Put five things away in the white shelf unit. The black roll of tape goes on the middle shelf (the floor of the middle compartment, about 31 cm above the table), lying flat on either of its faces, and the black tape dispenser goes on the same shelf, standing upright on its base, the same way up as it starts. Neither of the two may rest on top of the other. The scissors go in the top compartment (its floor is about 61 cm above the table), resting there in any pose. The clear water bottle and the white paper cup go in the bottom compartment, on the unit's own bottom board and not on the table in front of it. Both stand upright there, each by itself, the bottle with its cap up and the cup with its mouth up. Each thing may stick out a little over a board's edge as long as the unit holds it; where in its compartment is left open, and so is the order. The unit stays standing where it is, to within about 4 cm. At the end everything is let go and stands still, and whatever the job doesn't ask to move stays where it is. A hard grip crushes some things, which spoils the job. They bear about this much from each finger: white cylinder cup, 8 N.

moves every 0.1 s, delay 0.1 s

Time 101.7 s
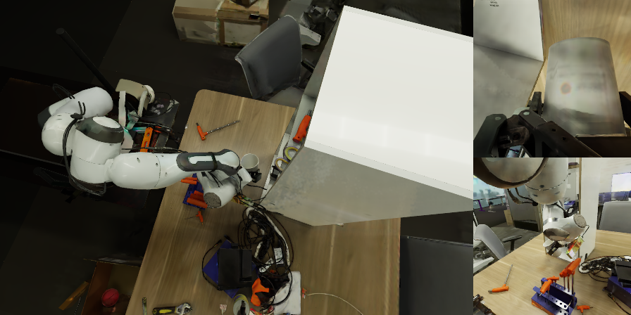C572 R518781328547570553413530538073e401660304

R522503510512515499500
R523502507512516499500
R522500503510515499500
R523500501510515498500
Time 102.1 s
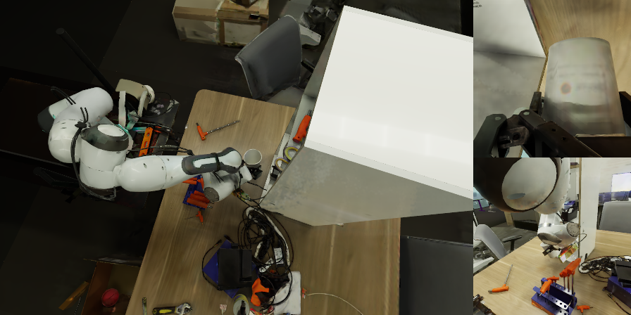C572 R521785336553566554418522553073e403666302

R522499498509514498500
R523498496509513498500
R522497493508512498500
R521496491506510498500
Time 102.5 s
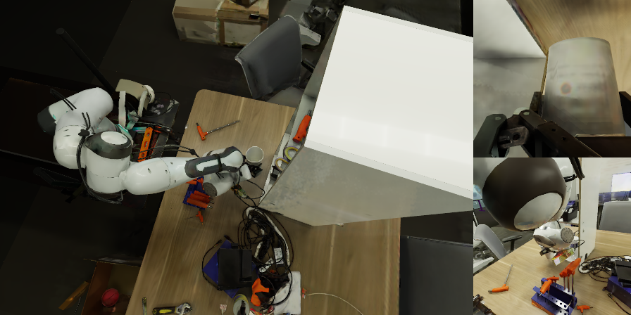C572 R523788340557563553425515564073e403672300

R521495490505509497500
R520494490505509497500
R520494490505509498500
R519494489505509498500
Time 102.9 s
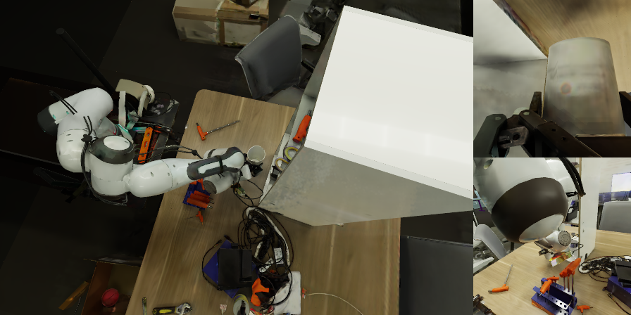C572 R525790342560561552429511570073e404676299

R518493487503507497500
R517491485502506497500
R516490484501504496500
R515489483500503496500
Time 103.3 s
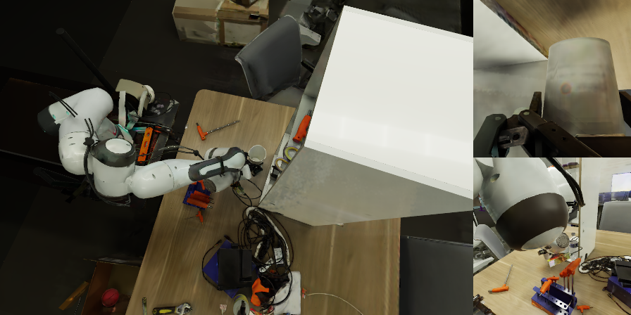C572 R526791343561560551432507573073e404679298

R514488483500503496500
R514488484500503496500
R512490486500502496500
R507495491
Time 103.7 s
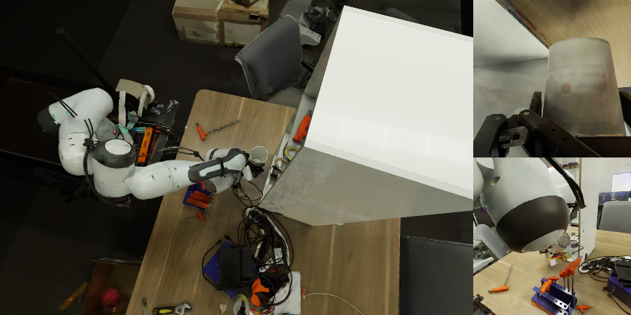C572 R528789341564559550434508575073e404680298

R503499496
hold
R500502503
R500500503
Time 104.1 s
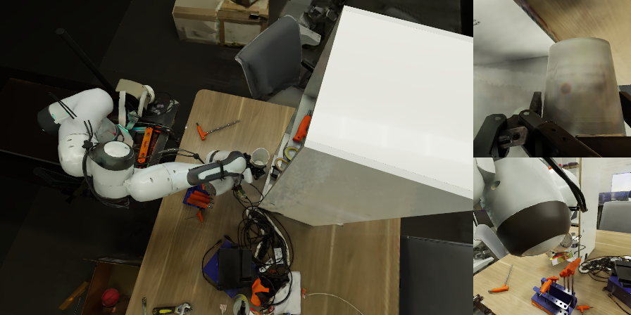C572 R529789339565558549435509575073e403681297

hold
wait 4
R503504501503503501500
R508508503507506501500
R522512503510511500500
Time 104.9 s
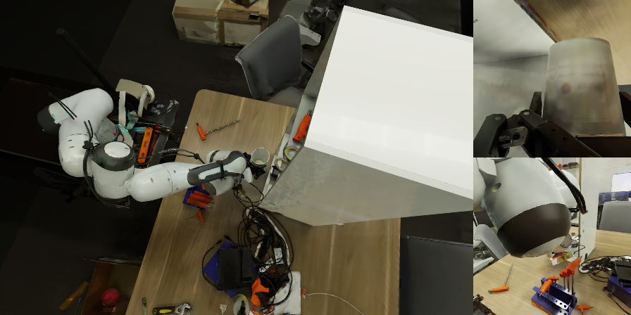C572 R530789339566557550435509575073e403682297

R536515503511514499500
R545518502511515498500
R551519501509515498500
R553520500506514498500
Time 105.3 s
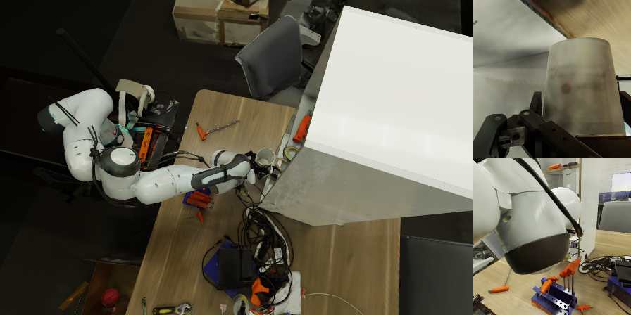C572 R538790340571551548443502582073e405691297

R551519500504513499500
R543515499503510499500
R537515498502508500500
R531514497501506500500
